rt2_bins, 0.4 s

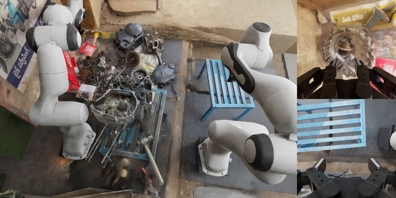R 333 -391 318, 0 1 -100, -100 -1 0, 85. L 696 591 82, -1 28 -96, -13 -95 -28, 33. Camera -282 -17 1219, 42 3 -91, 11 -99 2

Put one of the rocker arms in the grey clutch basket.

0 128 128 128 128 128 128 0 128 128 121 128 128 128 254
